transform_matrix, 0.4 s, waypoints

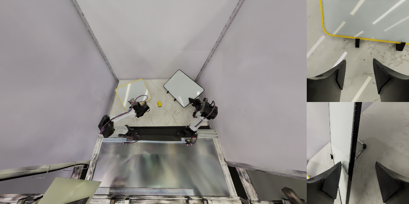R 366 -407 85, 100 8 -4, 3 -74 -67, 68. L 236 226 118, 68 49 -55, 62 -79 6, 55. Camera -165 16 949, 50 2 -86, 1 -100 -2
right matrix: 0.083 0.031 0.996 0.366 -0.664 -0.744 0.079 -0.407 0.743 -0.668 -0.042 0.085; gripper: 0.068
left matrix: 0.400 0.616 0.679 0.236 0.375 -0.786 0.492 0.226 0.836 0.058 -0.545 0.118; gripper: 0.055

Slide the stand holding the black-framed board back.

right matrix: 0.091 0.061 0.994 0.365 -0.708 -0.698 0.108 -0.399 0.700 -0.713 -0.020 0.095; gripper: 0.069
left matrix: 0.401 0.616 0.678 0.236 0.375 -0.786 0.492 0.226 0.836 0.057 -0.545 0.118
